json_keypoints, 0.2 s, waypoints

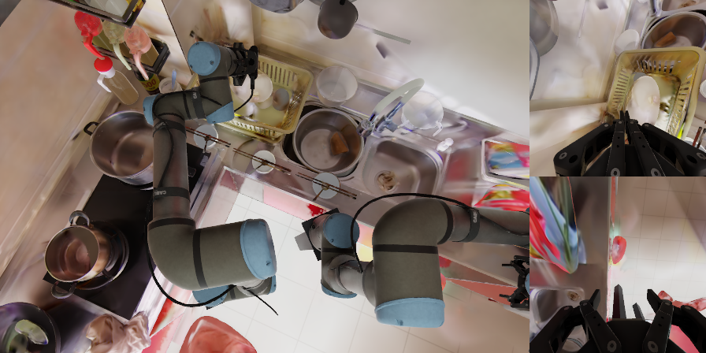R -331 -618 224, 0 4 -100, -76 65 3, 88. L 608 -143 332, 35 -46 -82, -77 36 -53, 4. Camera 27 32 1171, 24 -10 -97, -38 -92 0
{"right": {"points": [-331.0, -622.8, 344.3, -290.5, -652.8, 222.8, -372.2, -582.8, 226.0]}, "left": {"points": [566.4, -87.2, 429.6, 598.8, -138.5, 325.4, 617.0, -147.0, 338.0]}}

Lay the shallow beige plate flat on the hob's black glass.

{"right": {"points": [-331.0, -622.9, 344.2, -290.7, -652.9, 222.7, -372.3, -582.8, 226.0]}, "left": {"points": [547.7, -20.2, 444.6, 573.8, -71.2, 338.7, 591.0, -77.3, 347.8]}}
